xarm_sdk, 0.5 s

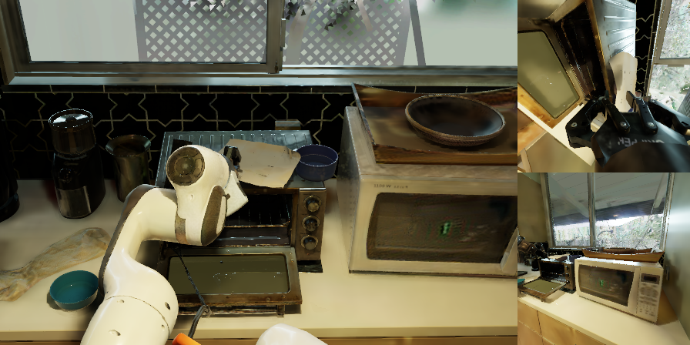R 463 198 314, 79 -15 -59, 58 -14 81, 45. Camera -647 63 1041, 84 6 -53, 8 -100 1
arm.set_servo_cartesian([462.7, 197.7, 314.4, 126.3, -1.6, 78.3])
arm.set_gripper_position(433)

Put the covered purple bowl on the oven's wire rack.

arm.set_servo_cartesian([465.2, 194.5, 314.7, 126.1, -0.3, 74.0])
arm.set_gripper_position(431)
